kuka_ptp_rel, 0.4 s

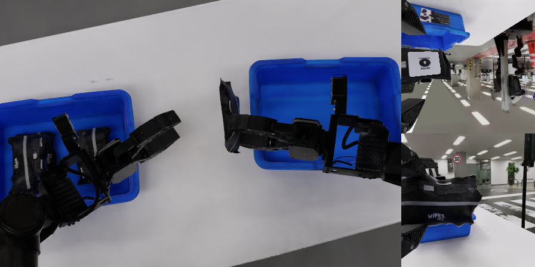R joints -17 -35 26 -79 -115 48 8, 464 -46 184, 40 90 -19, -10 -17 -98, 66. L joints -28 25 -21 -62 94 62 -28, 497 42 192, 37 -93 -5, 0 -6 100, 91. Camera 219 66 1060, 27 -6 -96, -22 -98 0

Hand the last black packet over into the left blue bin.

R: PTP_REL {A1 -3.79, A2 3.47, A3 2.78, A4 6.15, A5 5.62, A6 1.76, A7 10.05}
R: GRIP(59.0)
L: PTP_REL {A1 -0.28, A2 -0.55, A3 -0.46, A4 0.84, A5 -0.56, A6 -0.32, A7 -1.42}
L: GRIP(91.9)
